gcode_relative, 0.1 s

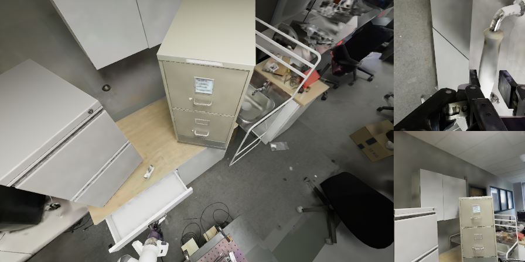R 443 185 -72, 51 -31 -80, 85 5 52, 27. Camera 284 -8 1178, 42 -28 -86, -55 -83 0

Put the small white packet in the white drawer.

G91 G1 X-1.8 Y3.2 Z9.4 A2.0 B1.6 C0.6 S26.2
